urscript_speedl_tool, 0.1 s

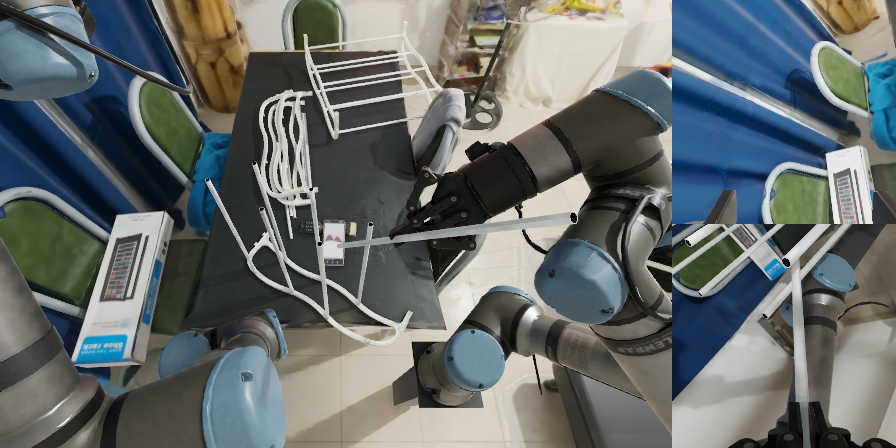R 89 416 231, -79 57 -23, 57 54 -61, 9. L -405 230 465, -53 65 54, 78 62 1, 88. Camera 972, 0 86 52, 100 0 0

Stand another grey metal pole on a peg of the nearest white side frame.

speedl(in_tool([0.209, 0.142, 0.225, -0.36, 0.04, 0.61]), a=5) # right
rq_move(254) # right
speedl(in_tool([0.000, 0.000, 0.000, 0.00, 0.00, 0.00]), a=5) # left
rq_move(0) # left
